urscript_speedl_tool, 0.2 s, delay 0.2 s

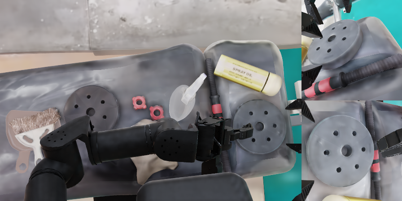R 428 1090 140, -57 82 6, 4 -5 100, 108. L 270 1040 138, 61 73 30, -79 54 30, 58. Camera 1085, 0 98 20, 100 0 0

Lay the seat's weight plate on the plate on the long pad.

speedl(in_tool([-0.025, -0.006, 0.044, 0.00, 0.00, 0.00]), a=5) # right
rq_move(0) # right
speedl(in_tool([0.024, 0.024, 0.044, 0.00, 0.00, 0.00]), a=5) # left
rq_move(121) # left
